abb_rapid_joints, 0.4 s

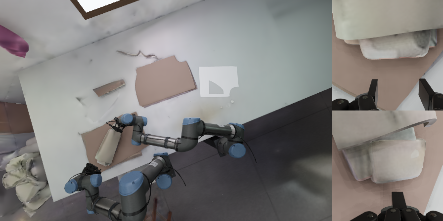R joints -29 -158 -38 -45 100 -66, 556 517 43, 8 49 -87, 77 52 37, 0. L joints -13 -108 -107 -56 90 125, 254 808 94, 0 0 -100, -75 -66 0, 48. Camera 409 122 1238, 8 -3 -100, -37 -93 0
T_ROB_R: MoveAbsJ [-28.9,-157.7,-38.3,-45.5,100.0,-65.7], vmax, fine, tool0;
T_ROB_R: g_MoveTo 0.3;
T_ROB_L: MoveAbsJ [-13.1,-107.7,-106.7,-55.5,90.1,124.8], vmax, fine, tool0;
T_ROB_L: g_MoveTo 48.5;

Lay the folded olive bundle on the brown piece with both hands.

T_ROB_R: MoveAbsJ [-28.9,-158.0,-38.4,-45.0,100.0,-65.6], vmax, fine, tool0;
T_ROB_R: g_MoveTo 0.0;
T_ROB_L: MoveAbsJ [-13.2,-108.2,-107.0,-54.9,90.1,124.8], vmax, fine, tool0;
T_ROB_L: g_MoveTo 48.3;
